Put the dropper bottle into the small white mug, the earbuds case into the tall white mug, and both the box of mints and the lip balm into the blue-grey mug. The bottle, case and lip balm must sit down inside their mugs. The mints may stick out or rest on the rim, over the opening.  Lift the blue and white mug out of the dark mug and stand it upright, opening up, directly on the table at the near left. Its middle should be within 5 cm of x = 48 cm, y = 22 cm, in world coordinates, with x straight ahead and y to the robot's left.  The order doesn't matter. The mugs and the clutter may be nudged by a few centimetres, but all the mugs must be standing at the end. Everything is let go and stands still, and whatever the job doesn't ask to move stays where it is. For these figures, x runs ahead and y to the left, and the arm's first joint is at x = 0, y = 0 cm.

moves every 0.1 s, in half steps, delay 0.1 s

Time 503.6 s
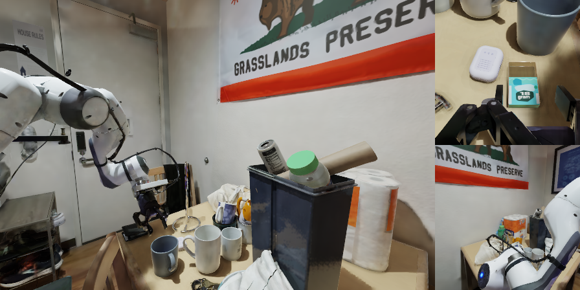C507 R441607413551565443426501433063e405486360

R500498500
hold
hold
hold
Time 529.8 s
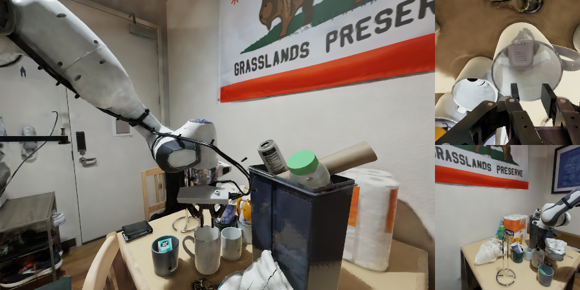C507 R492583390505598517401503511032e404462319

R509414600480516478500
R512414616482516478500
R528434628486514488500
R544458639488514496500
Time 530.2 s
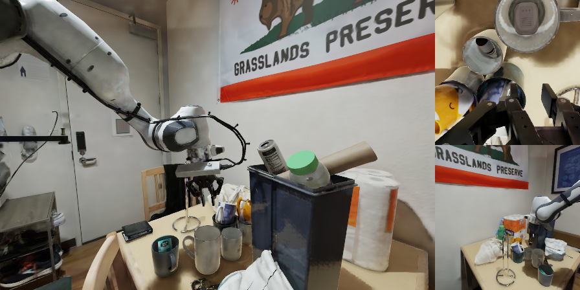C507 R492570408517598510402515516033e405463324

R558498635488514514500
R568528631488518528500
R566552613488520536500
R561564599489522542500
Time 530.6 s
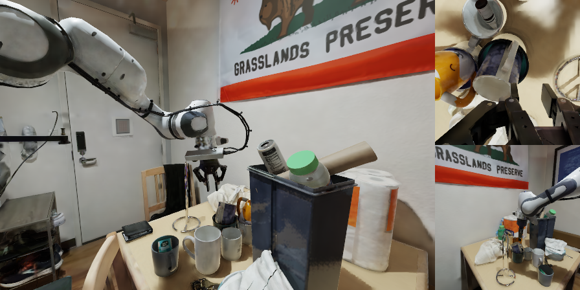C507 R497569425508600504402507521033e414473335

R547562573492520534500
R535554552494518526500
R524534532496514516500
R516512518498510510500
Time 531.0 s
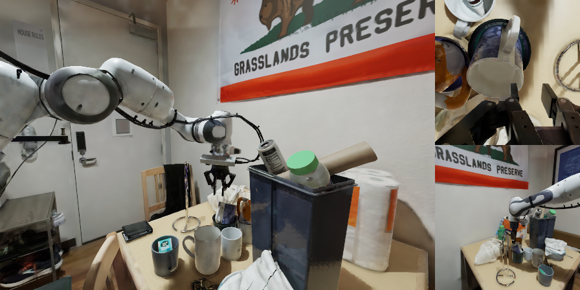C507 R502578433493600499404494526033e425488346

R510496508498508506500
R506490502498508504500
R502490498500508502500
R502494498500508502500
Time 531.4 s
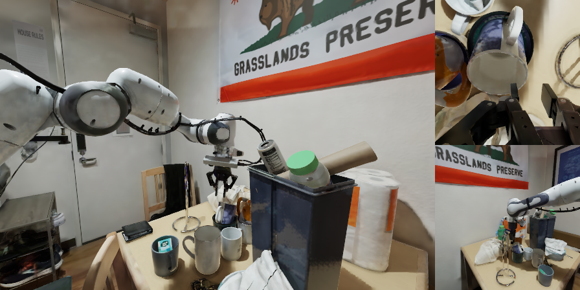C507 R503578435492600499404493527033e427492348

R502498496
R502500494
R504502494
R502502496
